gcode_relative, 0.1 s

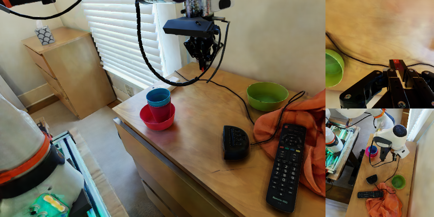R 547 29 129, 6 0 -100, -20 98 -1, 14. Camera 117 -396 435, 39 69 -61, 79 -59 -16

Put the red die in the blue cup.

G91 G1 X-26.6 Y2.6 Z3.7 A-0.1 B0.7 C-0.1 S0.4
